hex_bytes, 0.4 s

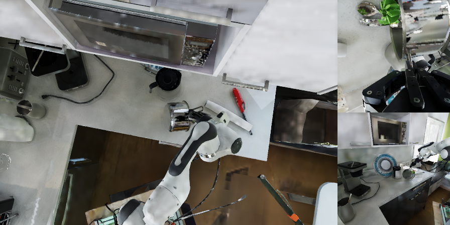R 120 1272 179, -46 73 51, -87 -49 -9, 5. Camera 1467, 0 99 14, 100 0 0

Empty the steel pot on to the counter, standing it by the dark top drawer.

8526C686E5837F79ABFFF
